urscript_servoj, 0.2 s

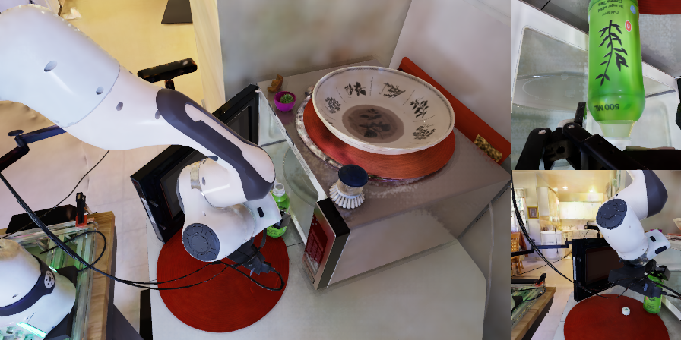R joints 1 15 -2 -135 105 144 -142, 577 76 163, 53 56 -63, -72 69 1, 88. Camera 414 -394 851, 17 64 -74, 97 -26 0
servoj([0.0161, 0.2696, -0.0346, -2.3531, 1.8260, 2.5050, -2.4835])
rq_move(1)

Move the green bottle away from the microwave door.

servoj([0.0392, 0.4102, -0.0179, -2.2306, 1.8785, 2.5316, -2.5181])
